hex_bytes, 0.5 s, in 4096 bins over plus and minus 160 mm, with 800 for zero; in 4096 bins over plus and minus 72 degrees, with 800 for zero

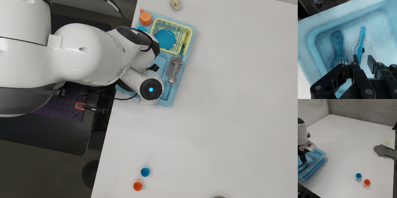R -16 958 167, -7 95 30, 66 -18 73, 26. Camera 1053, 0 100 6, 100 0 0

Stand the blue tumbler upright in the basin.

54F56252C8737CD6A3B4F
